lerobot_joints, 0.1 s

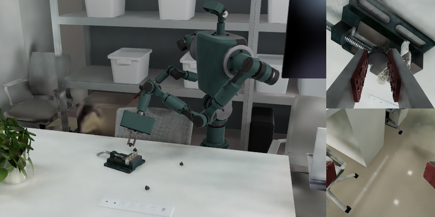R joints 69 -85 72 131 -20 -62 -158, 322 -429 111, 78 -3 -63, -4 -100 -1, 86. L joints -116 -114 139 -77 18 105 62, 520 131 92, 37 14 -92, -88 36 -30, 17. Camera 947 1738 870, -32 -88 -34, -94 34 0
{"right_j1.pos": 69.2, "right_j2.pos": -85.0, "right_j3.pos": 71.6, "right_j4.pos": 131.3, "right_j5.pos": -19.7, "right_j6.pos": -61.8, "right_j7.pos": -157.6, "right_grip.pos": 100, "left_j1.pos": -116.4, "left_j2.pos": -114.4, "left_j3.pos": 139.1, "left_j4.pos": -76.7, "left_j5.pos": 17.9, "left_j6.pos": 104.6, "left_j7.pos": 62.1, "left_grip.pos": 20}

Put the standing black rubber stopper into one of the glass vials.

{"right_j1.pos": 69.2, "right_j2.pos": -85.0, "right_j3.pos": 71.6, "right_j4.pos": 131.3, "right_j5.pos": -19.7, "right_j6.pos": -61.8, "right_j7.pos": -157.6, "right_grip.pos": 100, "left_j1.pos": -123.3, "left_j2.pos": -112.8, "left_j3.pos": 137.4, "left_j4.pos": -67.2, "left_j5.pos": 14.8, "left_j6.pos": 105.4, "left_j7.pos": 71.2, "left_grip.pos": 0}
